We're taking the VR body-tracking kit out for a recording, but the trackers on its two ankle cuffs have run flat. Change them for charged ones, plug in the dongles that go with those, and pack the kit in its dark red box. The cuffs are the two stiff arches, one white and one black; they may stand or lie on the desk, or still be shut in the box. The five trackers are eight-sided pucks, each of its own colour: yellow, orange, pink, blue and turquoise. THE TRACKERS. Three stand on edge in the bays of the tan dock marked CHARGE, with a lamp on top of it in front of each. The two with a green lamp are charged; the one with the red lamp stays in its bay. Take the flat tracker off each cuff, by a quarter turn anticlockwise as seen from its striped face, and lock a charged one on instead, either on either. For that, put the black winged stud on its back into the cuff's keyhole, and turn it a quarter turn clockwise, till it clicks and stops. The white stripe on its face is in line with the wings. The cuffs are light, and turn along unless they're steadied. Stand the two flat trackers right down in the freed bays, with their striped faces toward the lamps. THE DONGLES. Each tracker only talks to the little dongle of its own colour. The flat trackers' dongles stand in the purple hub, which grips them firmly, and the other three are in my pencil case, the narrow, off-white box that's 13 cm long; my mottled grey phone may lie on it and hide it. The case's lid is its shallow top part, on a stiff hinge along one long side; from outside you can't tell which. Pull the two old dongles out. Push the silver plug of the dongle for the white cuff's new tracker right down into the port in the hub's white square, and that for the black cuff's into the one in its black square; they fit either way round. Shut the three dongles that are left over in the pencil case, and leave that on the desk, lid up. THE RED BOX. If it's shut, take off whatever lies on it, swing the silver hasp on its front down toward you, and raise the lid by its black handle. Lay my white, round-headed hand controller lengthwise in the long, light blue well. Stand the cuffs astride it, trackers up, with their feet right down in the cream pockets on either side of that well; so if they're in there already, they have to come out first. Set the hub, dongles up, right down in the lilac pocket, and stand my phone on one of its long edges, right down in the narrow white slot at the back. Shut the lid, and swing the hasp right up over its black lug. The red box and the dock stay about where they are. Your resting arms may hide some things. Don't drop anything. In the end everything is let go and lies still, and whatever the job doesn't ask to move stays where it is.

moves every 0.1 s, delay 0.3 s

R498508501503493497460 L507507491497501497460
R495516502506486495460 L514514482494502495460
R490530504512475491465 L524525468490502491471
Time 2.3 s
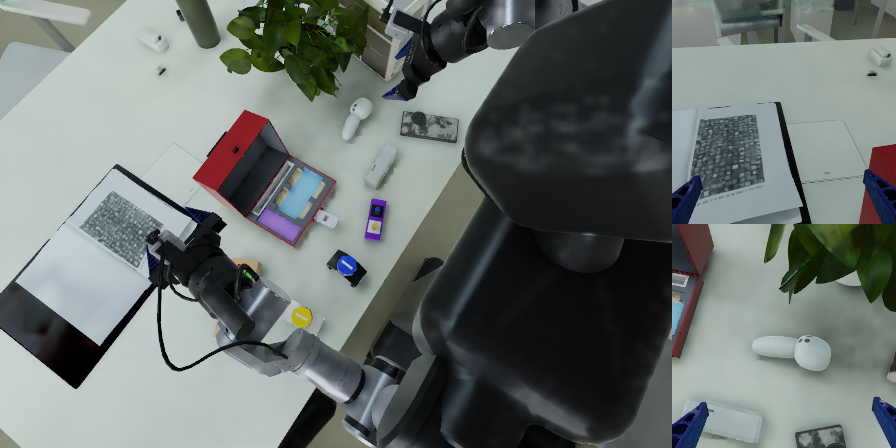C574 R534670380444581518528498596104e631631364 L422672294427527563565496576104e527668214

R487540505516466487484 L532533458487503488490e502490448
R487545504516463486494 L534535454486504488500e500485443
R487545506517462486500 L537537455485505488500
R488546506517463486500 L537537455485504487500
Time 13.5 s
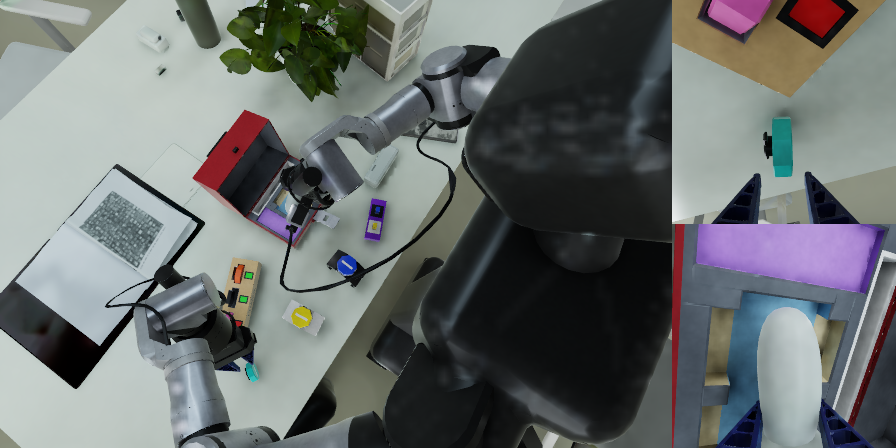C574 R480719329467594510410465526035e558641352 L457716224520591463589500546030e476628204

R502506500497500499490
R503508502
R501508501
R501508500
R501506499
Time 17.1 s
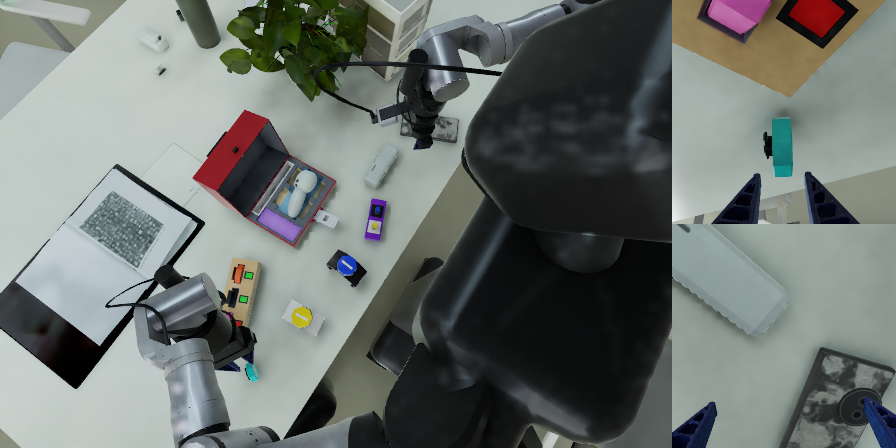C574 R557714372494600504484495599093e618624374 L457716224520591463589500546030e476628204

R526506517499511498500e512497495
R511503508499505500500e507501496
R503501502
hold
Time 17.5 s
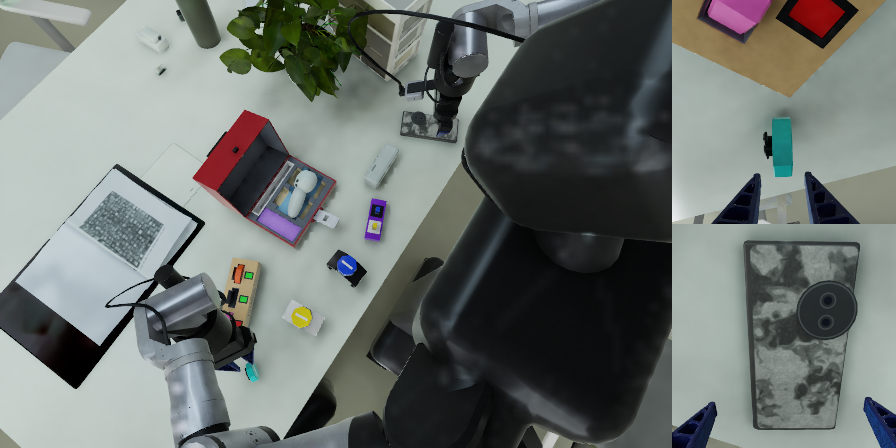C574 R577718384500600500513500599093e627615373 L457716224520591463589500546030e476628204

hold
hold
R498508500
R497516499
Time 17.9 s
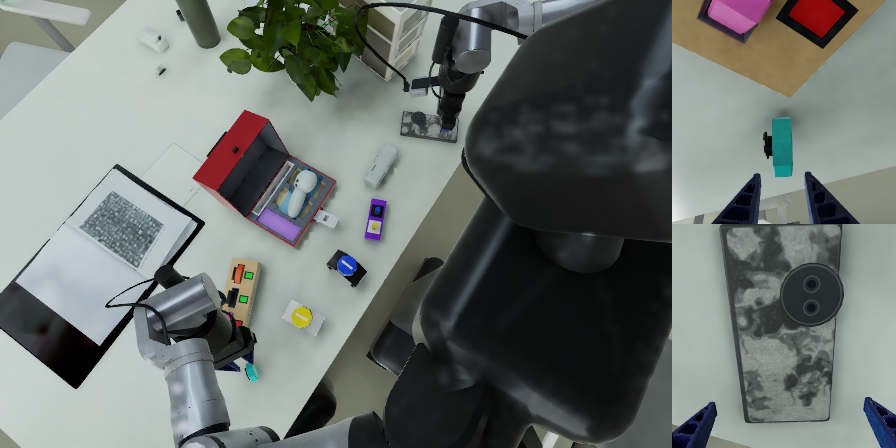C574 R578718385500600500514500599093e628617372 L457716224520591463589500546030e476628204

R497522498
R497525499
R498520499
R499514499
R499507500500500500460
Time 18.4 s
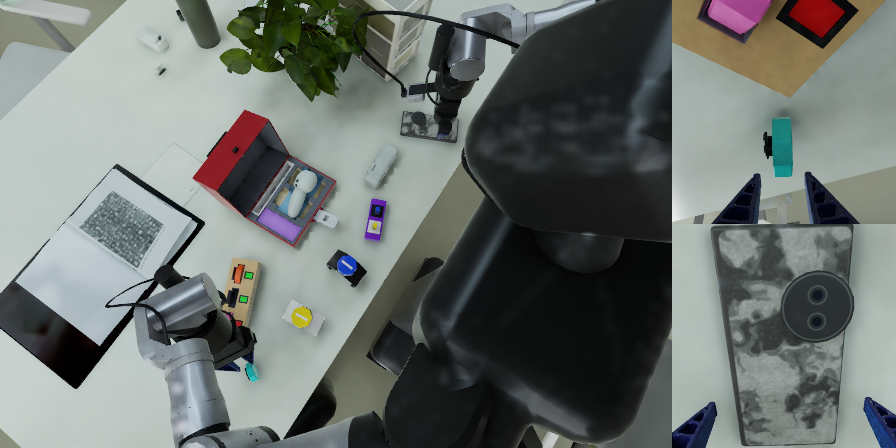C574 R577725385500600500514500599093e627621371 L457716224520591463589500546030e476628204

R499503499500500500460
R498500500501500500460
R499500500500500500460
R499500499500499500460
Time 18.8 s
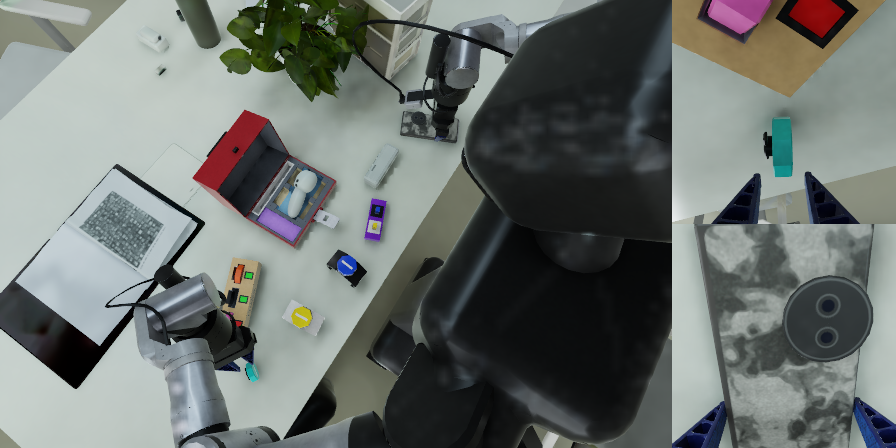C574 R577730384500600499514501599075e626625370 L457716224520591463589500546030e476628204

R499500500500500500460
hold
hold
hold
